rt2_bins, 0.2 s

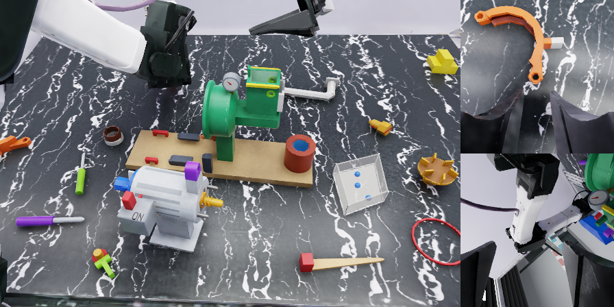R 360 -3 278, -3 90 -43, -60 -36 -72, 83. L 520 170 38, 84 20 -50, 22 -97 -2, 33. Camera -104 -8 483, 67 5 -74, 6 -100 -2

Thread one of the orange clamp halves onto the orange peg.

0 128 128 128 128 128 128 22 130 128 124 127 129 126 158
